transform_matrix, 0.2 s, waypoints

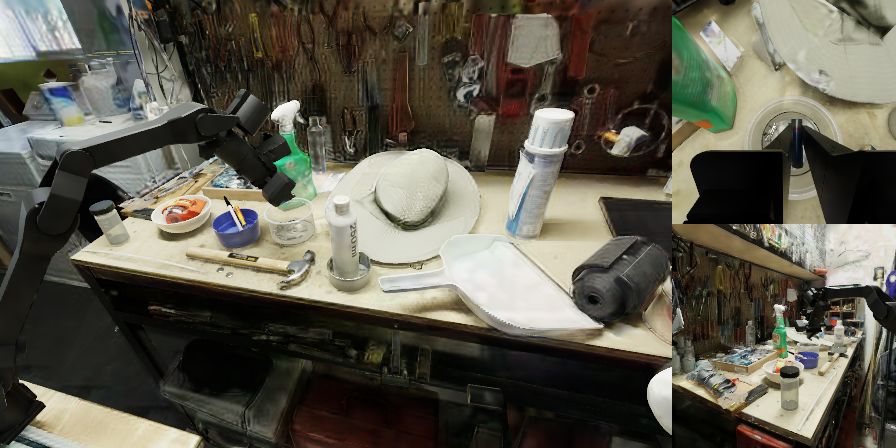R 483 -312 107, 44 -38 -81, -68 -74 -2, 8. Camera -101 -617 452, 79 26 -56, 27 -96 -8
matrix: 0.591 -0.676 0.441 0.483 -0.558 -0.737 -0.381 -0.312 0.582 -0.021 -0.813 0.107; gripper: 0.008

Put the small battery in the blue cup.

matrix: 0.595 -0.669 0.446 0.483 -0.548 -0.743 -0.383 -0.311 0.588 -0.017 -0.809 0.108; gripper: 0.002
